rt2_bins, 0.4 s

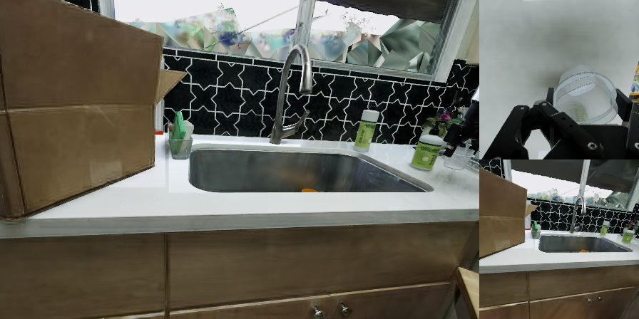R 459 208 331, 11 10 -99, -64 76 0, 75. Camera -517 424 489, 81 49 -32, 54 -83 10

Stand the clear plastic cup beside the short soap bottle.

0 129 128 107 128 128 129 155
